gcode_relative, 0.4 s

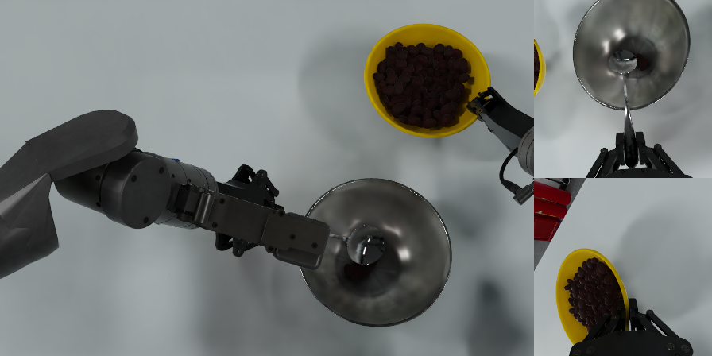R 554 -267 65, 68 25 -69, -42 -65 -64, 5. L 410 -24 94, 17 -51 -85, -88 32 -36, 14. Camera 122 -16 895, 39 0 -92, -1 -100 0

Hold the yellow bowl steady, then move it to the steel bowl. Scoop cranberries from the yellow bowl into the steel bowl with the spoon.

T1 G91 G1 X0.0 Y0.0 Z0.0 A0.0 B0.0 C0.0 S0.0
T2 G91 G1 X-8.5 Y-6.3 Z-7.2 A2.1 B14.0 C8.4 S0.0
